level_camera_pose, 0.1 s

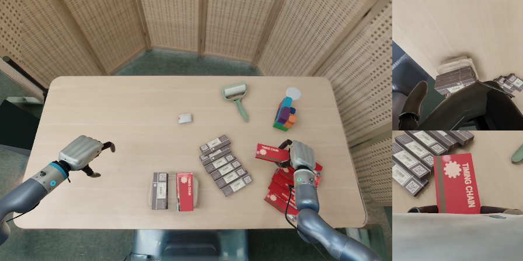R 310 786 198, -55 81 22, 36 -1 93, 51, tips -19 93 120, -37 134 138, -41 83 88, -49 72 69, -62 80 53. L -300 686 153, 43 88 -19, 41 0 91, 76, tips 17 76 131, 31 139 140, 31 77 82, 45 70 68, 61 81 61. Camera 897, 0 93 36, 100 0 0
R578697299445581522536499593051t500500500i500500500m500500500r500500500l500500500 L425671288543588481541500591076t500500500i500500500m500500500r500500500l500500500

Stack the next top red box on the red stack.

R562695296442580513517496599028 L425671288543588481541500591082i500499500
